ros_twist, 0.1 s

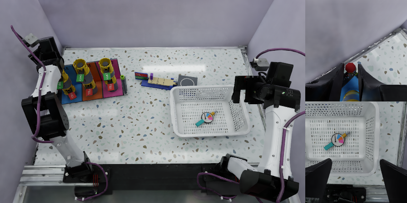R 248 -351 266, 64 1 -77, 1 -100 -1, 84. L 466 525 206, 50 75 -44, 84 -55 1, 26. Camera -165 19 967, 49 -1 -87, -1 -100 0

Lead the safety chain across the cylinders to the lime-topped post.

right_twist: {linear: {x: 0.000, y: 0.000, z: 0.000}, angular: {x: 0.00, y: 0.00, z: 0.00}}
right_gripper: {position: 0.086}
left_twist: {linear: {x: -0.005, y: -0.001, z: -0.004}, angular: {x: 0.02, y: 0.02, z: 0.00}}
left_gripper: {position: 0.026}
